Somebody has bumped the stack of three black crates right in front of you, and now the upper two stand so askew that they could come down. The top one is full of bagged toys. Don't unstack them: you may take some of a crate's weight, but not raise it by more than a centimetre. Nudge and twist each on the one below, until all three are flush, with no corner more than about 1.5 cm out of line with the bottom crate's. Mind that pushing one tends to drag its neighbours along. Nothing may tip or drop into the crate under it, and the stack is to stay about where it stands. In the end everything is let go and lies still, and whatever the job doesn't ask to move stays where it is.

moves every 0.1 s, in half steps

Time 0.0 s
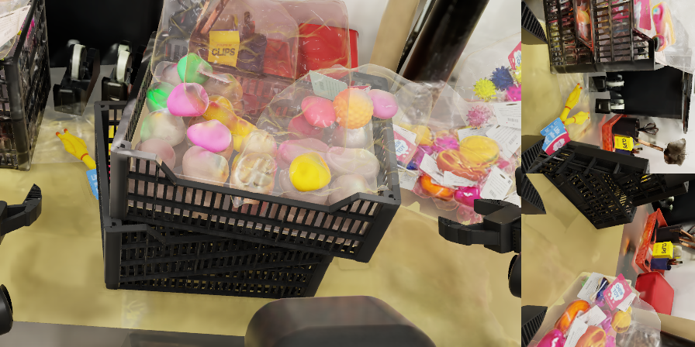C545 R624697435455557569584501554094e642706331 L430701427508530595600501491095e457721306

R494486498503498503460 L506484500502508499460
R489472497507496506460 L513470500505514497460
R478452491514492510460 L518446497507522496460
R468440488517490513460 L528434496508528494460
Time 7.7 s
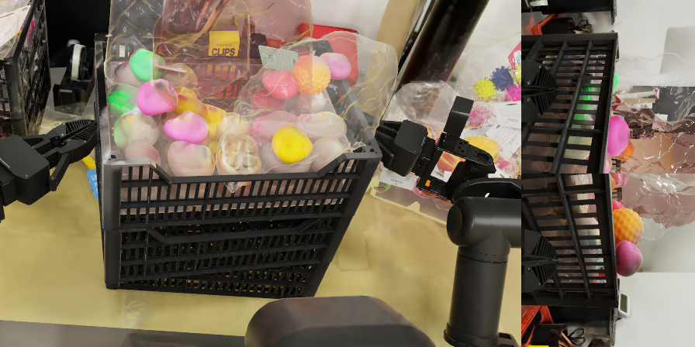C545 R561661449409501542542501591000e619705353 L467660422564501577577500436000e448713317

R468496488500488500500 L530498490502506499500
R467496490499488502500 L530498490501506498500
R471496487501488502500 L531498488500508500500
R472496483502490501500 L531498488500508500500
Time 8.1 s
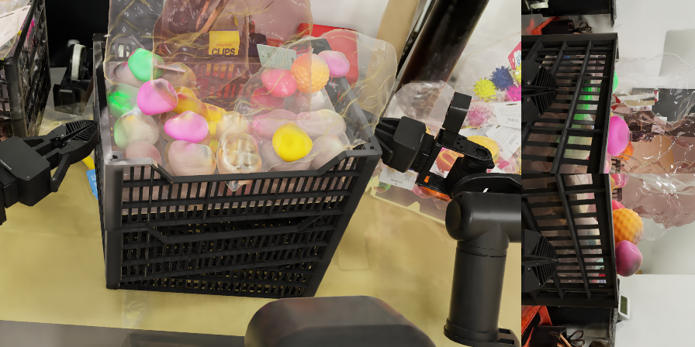C545 R561661450408501540540501592000e619704355 L467660422562501578578500438000e448713316

R472496481502490501500 L530498490500508500500
R470496481500490500500 L530498490502510501500
R470496481499490502500 L530498490502510499500
R472496481501490502500 L530498490501510498500
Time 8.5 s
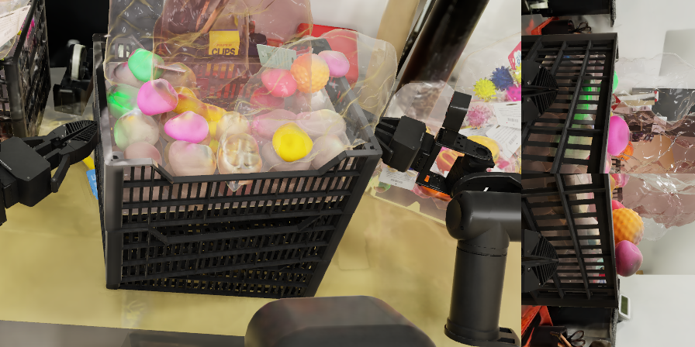C545 R561661450408501540540501592000e619704355 L467660421562500578578500438000e448713316

R473496479501490502500 L530498490500510500500
R473496479501490502500 L530498490500510500500
R472496481501492502500 L530498490500510500500
R472496481499492502500 L530498492500508500500
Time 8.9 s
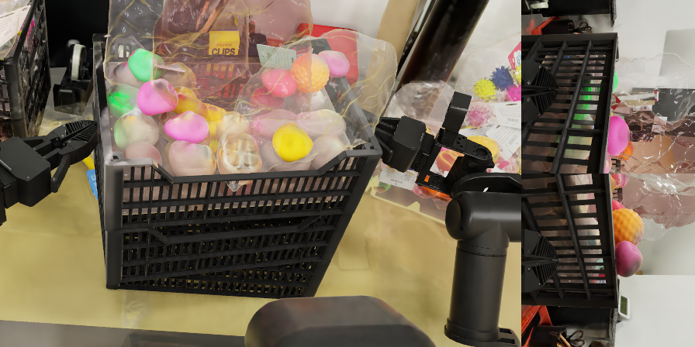C545 R561661450408501540540501592000e619704355 L467660421562501578578500438000e448713316

R481498486499490502500 L521498494500508500500
R492500493501490502500 L511498497502510499500
R503504497501492502500 L499500496502508499500
R516506503 L487504496
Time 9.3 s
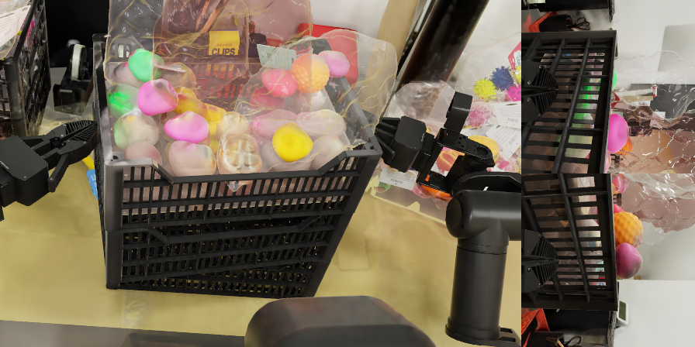C545 R561662450407500536536501593000e620704355 L467660421565499576576501435000e448713316

R522522504 L480522498
R520536502 L477542501
R516558496 L482562505
R514568496 L486574506
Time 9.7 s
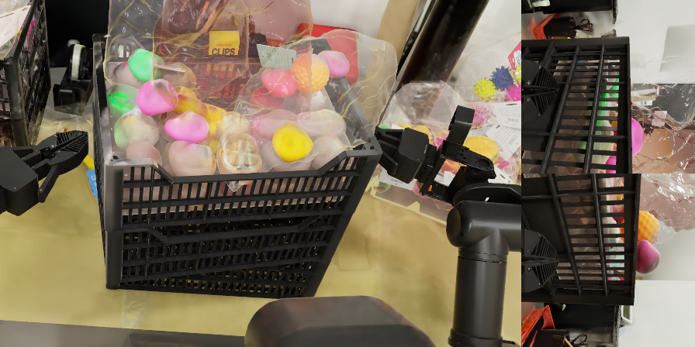C545 R565668450407499536536500593000e621706352 L464666421566499575575502434000e448715312

R509556497 L490562505
R504556493 L496562507
R503562490 L498568508
R500558494498498499500 L500564506e502510471
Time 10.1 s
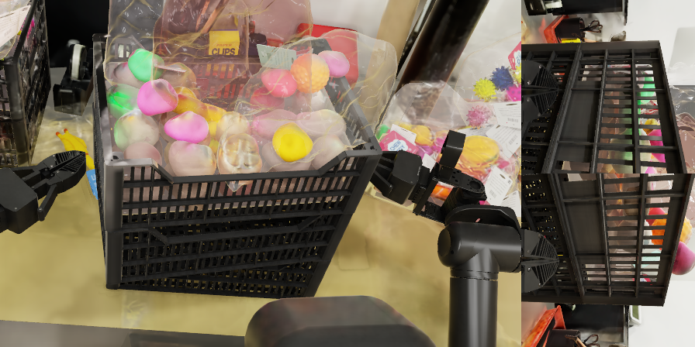C545 R566681449407500536536500593000e621710346 L462680423566499575575501434000e451718306

R498556493 L502562507e502508473
R495558490 L503566509
R493558489 L505564510
R488546490 L508550507
